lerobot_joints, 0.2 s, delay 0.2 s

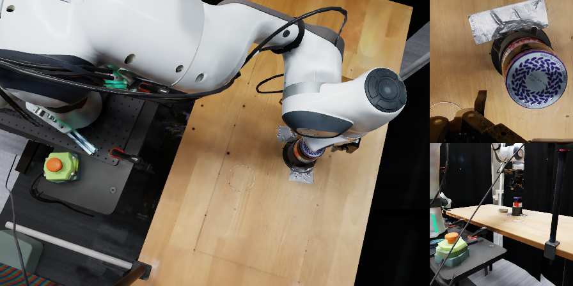R joints -8 28 20 -99 -11 127 105, 659 108 174, 0 0 -100, 100 -1 0, 87. Camera 492 -150 949, -8 20 -98, 93 37 0
{"j1.pos": -7.9, "j2.pos": 28.4, "j3.pos": 19.7, "j4.pos": -98.6, "j5.pos": -11.0, "j6.pos": 127.2, "j7.pos": 105.4, "grip.pos": 100}

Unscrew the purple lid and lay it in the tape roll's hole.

{"j1.pos": -6.7, "j2.pos": 31.2, "j3.pos": 18.5, "j4.pos": -97.6, "j5.pos": -11.6, "j6.pos": 128.9, "j7.pos": 105.8, "grip.pos": 100}
